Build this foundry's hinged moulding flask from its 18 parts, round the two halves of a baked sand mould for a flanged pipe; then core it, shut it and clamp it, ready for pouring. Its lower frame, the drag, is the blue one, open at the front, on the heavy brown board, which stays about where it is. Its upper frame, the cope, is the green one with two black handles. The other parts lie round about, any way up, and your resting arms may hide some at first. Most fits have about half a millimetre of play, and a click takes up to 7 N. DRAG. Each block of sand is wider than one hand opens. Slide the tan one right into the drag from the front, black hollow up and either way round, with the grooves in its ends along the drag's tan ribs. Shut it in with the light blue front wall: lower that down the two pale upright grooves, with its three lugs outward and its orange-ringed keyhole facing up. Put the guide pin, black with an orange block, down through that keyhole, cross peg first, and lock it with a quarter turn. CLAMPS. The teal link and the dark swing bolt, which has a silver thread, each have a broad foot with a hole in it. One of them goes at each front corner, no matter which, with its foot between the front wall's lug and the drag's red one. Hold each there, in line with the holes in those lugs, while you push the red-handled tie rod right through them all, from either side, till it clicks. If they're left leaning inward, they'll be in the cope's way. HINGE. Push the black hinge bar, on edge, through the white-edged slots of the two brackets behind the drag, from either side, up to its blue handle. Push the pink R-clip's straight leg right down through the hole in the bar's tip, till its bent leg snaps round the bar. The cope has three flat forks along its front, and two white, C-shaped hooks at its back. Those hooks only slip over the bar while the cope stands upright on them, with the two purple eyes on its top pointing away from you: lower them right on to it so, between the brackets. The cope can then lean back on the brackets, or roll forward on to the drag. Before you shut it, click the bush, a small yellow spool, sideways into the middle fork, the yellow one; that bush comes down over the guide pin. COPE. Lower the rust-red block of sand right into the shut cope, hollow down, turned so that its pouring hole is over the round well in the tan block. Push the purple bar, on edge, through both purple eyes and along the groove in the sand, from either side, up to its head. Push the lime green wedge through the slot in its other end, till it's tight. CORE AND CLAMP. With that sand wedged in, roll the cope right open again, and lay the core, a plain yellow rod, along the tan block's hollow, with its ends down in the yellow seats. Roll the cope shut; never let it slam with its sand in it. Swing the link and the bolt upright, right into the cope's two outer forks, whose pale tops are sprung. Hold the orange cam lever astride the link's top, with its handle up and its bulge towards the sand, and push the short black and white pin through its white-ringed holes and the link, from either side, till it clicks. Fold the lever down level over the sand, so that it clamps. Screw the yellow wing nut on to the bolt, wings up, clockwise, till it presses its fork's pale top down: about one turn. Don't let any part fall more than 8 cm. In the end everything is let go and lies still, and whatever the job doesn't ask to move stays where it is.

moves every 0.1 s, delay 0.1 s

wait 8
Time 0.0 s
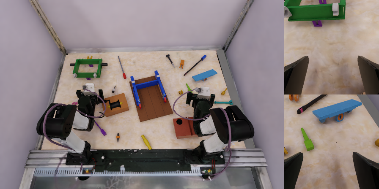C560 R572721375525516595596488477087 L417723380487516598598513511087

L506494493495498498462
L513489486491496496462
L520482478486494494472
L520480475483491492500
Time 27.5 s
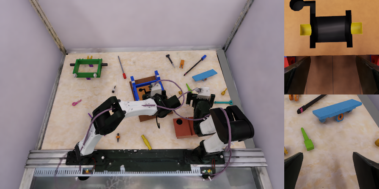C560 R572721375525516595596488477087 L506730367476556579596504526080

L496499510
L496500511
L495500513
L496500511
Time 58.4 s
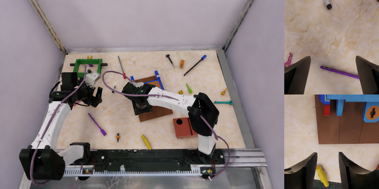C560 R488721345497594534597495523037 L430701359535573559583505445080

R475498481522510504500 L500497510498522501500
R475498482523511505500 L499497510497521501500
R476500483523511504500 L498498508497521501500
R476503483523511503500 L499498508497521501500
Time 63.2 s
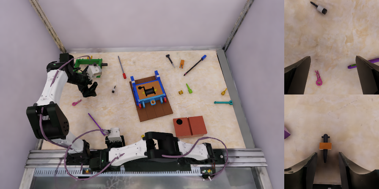C560 R457736314500550586600496502037 L425702371554579529543503410080

R497506511498501503500
R497506510498502502500
R498506509498502502500
R499505507498502501500
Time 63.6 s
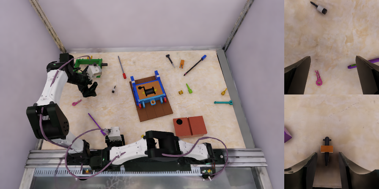C560 R456736316499550587600498503037 L425702371554579529543503410080

R499505505
R499505504
R499505504
R500505504
R500505504
R500505501
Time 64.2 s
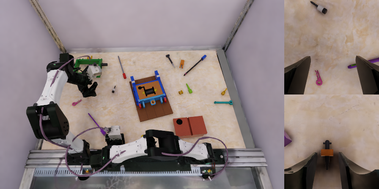C560 R456736317499550587600499501037 L425702371554579529543503410080

R500505499
R501505498
R501505498
R501505498
R501504498
R501504498
R500504498
R501504498
R501504498
R501504498498500499463
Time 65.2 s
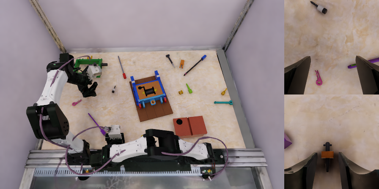C560 R456736318500550587600499501037 L425702371554579529543503410080

R501504498498500499463
R501503498499500499476
R501503499499500499480
R501503499499500499480
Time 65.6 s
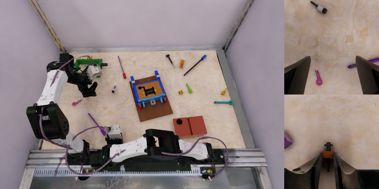C560 R456736318499550586600499501021 L425702371554579529543503410080

R501503499499500499480
R501497498
R501491498
R501479497
R499468497
R500470497
R499471500
R499472502505499502490
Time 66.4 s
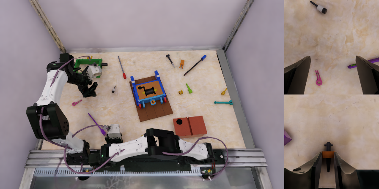C560 R456736316501556583600497501021 L425702371554579529543503410080

R497471504506499503490
R496471505506499504490
R496471505507499504490
R495471505507499504490
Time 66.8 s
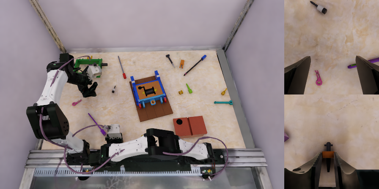C560 R457736316502557582600495501021 L425702371554579529543503410080

R495474505506499504490
R495480505506499504490
R498489504505499502490
R499497502504500500490
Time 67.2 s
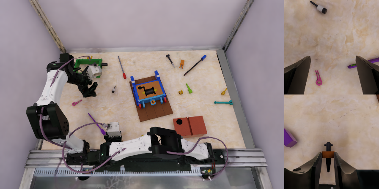C560 R456729317500554584600499501021 L425702371554579529543503410080

R500503500
R500505499
R500507498
R500508498
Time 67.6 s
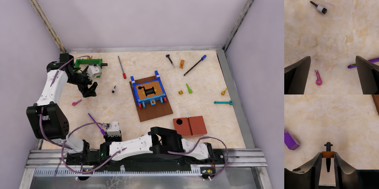C560 R455727317499551586600499501021 L425702371554579529543503410080

R500508499
R501508499
R500508499
R501508499
R501505500
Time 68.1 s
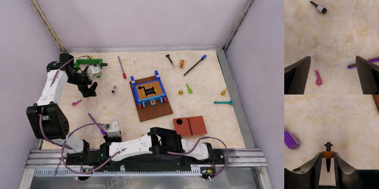C560 R455728317499551586600499501021 L425702371554579529543503410080

R500502500
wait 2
R508499507494504504490
R515498514489508508490
R522497520484512512490
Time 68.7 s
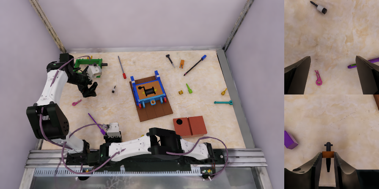C560 R456730317500552586600498501021 L425702371554579529543503410080

R523490524481515516490
R518483524480516520490
R516484519479515521490
R516489515479514521490
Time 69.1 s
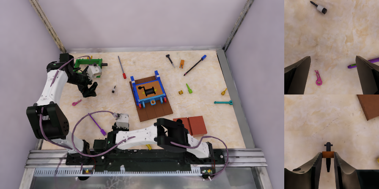C560 R465729326507563577599505487021 L425702371554579529543503410080

R517493514478514520490
R516494514478514520490
R515493515478514520490
R515492514479514520490
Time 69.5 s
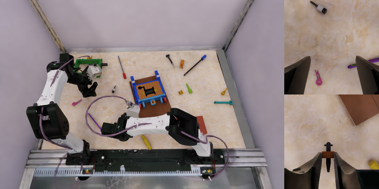C560 R473727333509578562593515468021 L425702371554579529543503410080

R514491513479513520490
R514491512479513521490
R514491512479513521490
R514491512480513521490
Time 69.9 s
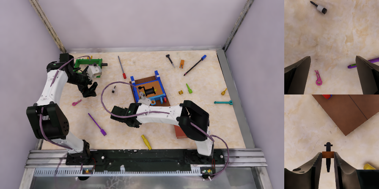C560 R481726340506588547584520450021 L425702371554579529543503410080

R512490512480512521490
R511490512480512521490
R511489512480512521490
R511489512481512522490
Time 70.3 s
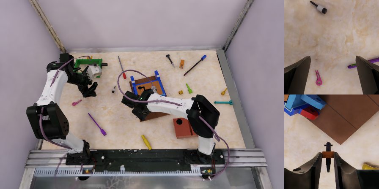C560 R487725346501595532574521436021 L425702371554579529543503410080

R511488511481511522490
R511487510481511522490
R510486511482511522490
R511486511482511522490
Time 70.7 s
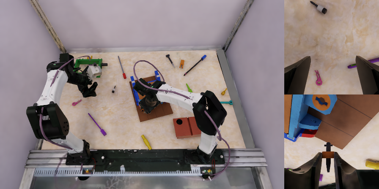C560 R494724352492598517560518422021 L425702371554579529543503410080

R512485510481511522490
R512485509481511522490
R513485508481510522490
R511485508481510521490
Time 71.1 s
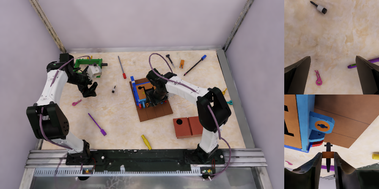C560 R502723360478598503542512410021 L425702371554579529543503410080

R510485509482509521490
R503487505486506517490
R501489504487505517490
R499490503488503516490
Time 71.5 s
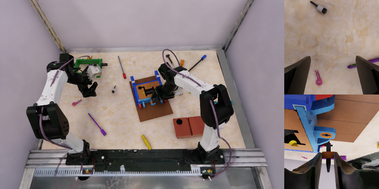C560 R507721364467594494530504405021 L425702371554579529543503410080

R500490505489504515490
R501491506491504514490
R498494502494502512490
R495496499496500511490
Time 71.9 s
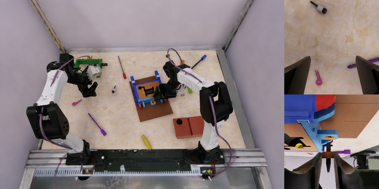C560 R509721366461592489525498403021 L425702371554579529543503410080

R493499498497499510490
R494502499497499509490
R495503498497499509490
R496502498498499508490
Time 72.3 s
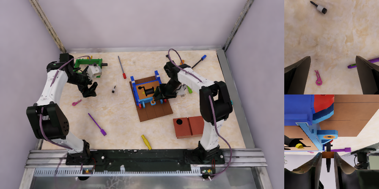C560 R509722366460590487524496403021 L425702371554579529543503410080

R496500498499498508490
R495499498499498508490
R495499498499498508490
R495499498499498508490
R495498498499498508490
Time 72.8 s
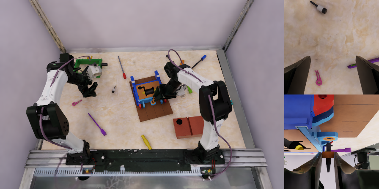C560 R509723366459590486524496403021 L425702371554579529543503410080

R496498498499499507490
R496498498499499506490
R497498499499499504490
R497498499
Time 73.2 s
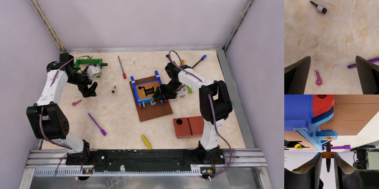C560 R508723365454588485525496403021 L425702371554579529543503410080

hold
hold
hold
hold
